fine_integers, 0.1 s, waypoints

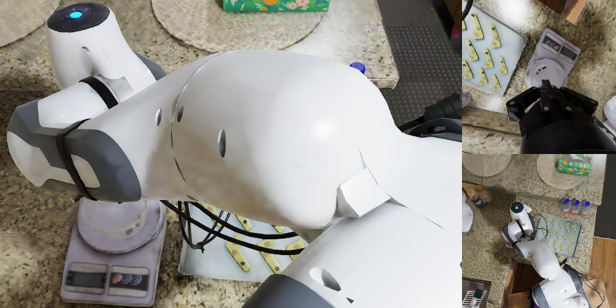R 561 165 111, -3 0 -100, 0 100 0, 6. Camera 90 180 812, 55 -24 -80, -37 -93 2
56057,16517,11128,26,-31105,-74,579

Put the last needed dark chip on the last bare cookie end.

57163,8763,11605,64,-30865,-3,48
